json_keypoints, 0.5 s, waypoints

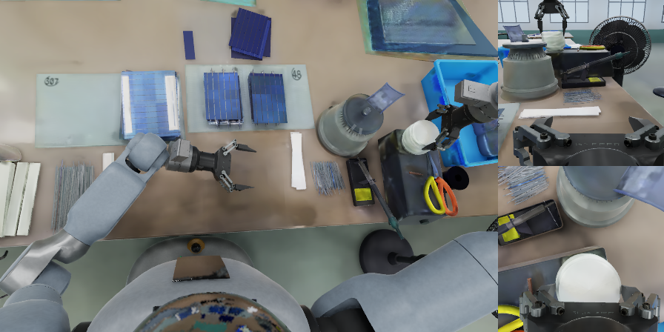R 420 -649 166, 0 0 -100, 97 -26 0, 86. L 341 -169 73, -10 -97 -23, -99 10 -1, 103. Camera 137 11 934, 24 -18 -96, -4 -98 17
{"right": {"points": [419.8, -648.3, 285.7, 368.2, -634.8, 165.7, 471.1, -662.2, 165.6]}, "left": {"points": [352.5, -52.3, 100.2, 279.6, -162.2, 72.5, 401.6, -174.8, 73.2]}}

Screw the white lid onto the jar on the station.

{"right": {"points": [419.6, -650.2, 286.5, 360.4, -634.6, 166.5, 478.9, -666.6, 166.6]}, "left": {"points": [352.4, -52.3, 100.2, 279.4, -162.3, 72.5, 401.9, -174.8, 73.3]}}
